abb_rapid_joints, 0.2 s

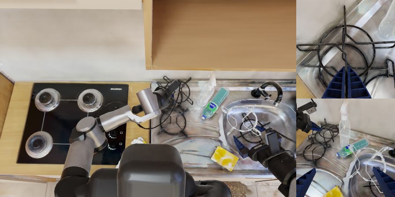R joints 60 -48 -69 -129 56 -58 43, 246 -410 274, 75 33 -57, 40 -92 0, 102. L joints -66 16 -54 -78 -143 -63 -112, 492 -131 78, 47 -41 -78, -71 -70 -6, 5. Camera 23 -27 1203, 37 1 -93, 1 -100 -1
T_ROB_R: MoveAbsJ [60.2,-48.1,-69.1,-129.3,55.9,-58.1,43.3], vmax, fine, tool0;
T_ROB_R: g_MoveTo 102.2;
T_ROB_L: MoveAbsJ [-65.9,15.9,-53.6,-77.7,-143.3,-63.2,-111.9], vmax, fine, tool0;
T_ROB_L: g_MoveTo 4.7;

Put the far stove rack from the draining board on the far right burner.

T_ROB_L: MoveAbsJ [-66.3,16.5,-54.2,-77.9,-142.8,-62.9,-112.3], vmax, fine, tool0;
T_ROB_L: g_MoveTo 0.0;
